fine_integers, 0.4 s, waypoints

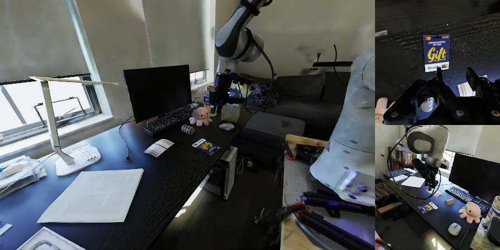R 451 -72 209, 11 23 -97, 22 94 25, 45. Camera 215 531 452, 50 -75 -44, -84 -54 -5
45098,-7158,20851,3525,30101,3766,4516

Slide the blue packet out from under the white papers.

51173,-3450,7527,3505,29844,6718,4530
